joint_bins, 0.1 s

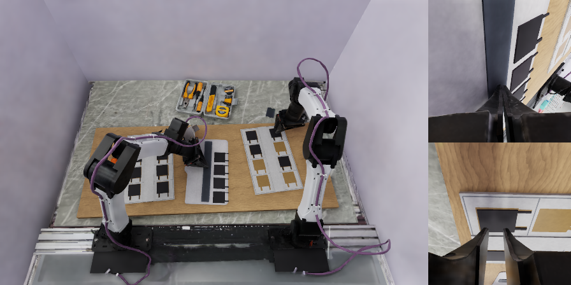R joints -2 129 108 -68 0 79, 435 -291 48, 1 0 -100, -99 -15 -1, 18. L joints -28 109 58 -9 36 -43, 280 16 33, 8 -71 -70, 4 -70 72, 0. Camera -164 10 964, 50 -2 -86, -1 -100 2

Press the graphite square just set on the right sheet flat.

128 128 128 128 128 128 51 128 128 128 128 128 128 0
